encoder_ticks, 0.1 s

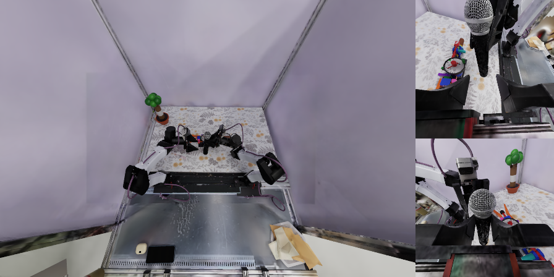R joints 34 79 31 60 -41 24, 237 7 241, 23 96 16, 95 -19 -26, 38. L joints -18 66 39 1 66 10, 218 78 201, 7 -98 -18, -97 -11 23, 68. Camera -175 -4 972, 50 0 -87, 1 -100 0
2438,2952,2397,2734,1580,2318,38,1843,2805,2489,2063,2797,2167,68

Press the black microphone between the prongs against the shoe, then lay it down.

2463,2996,2411,2806,1605,2339,0,1843,2805,2489,2063,2797,2167,69
